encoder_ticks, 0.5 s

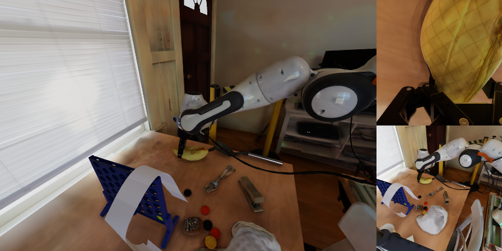R joints -11 66 2 -58 7 137 -35, 822 -118 22, 23 8 -97, -34 94 0, 66. Camera 471 432 532, 41 -78 -47, -89 -44 -5
1922,2804,2074,1392,2126,3605,1653,66

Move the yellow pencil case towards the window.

1922,2825,2074,1422,2126,3601,1653,26
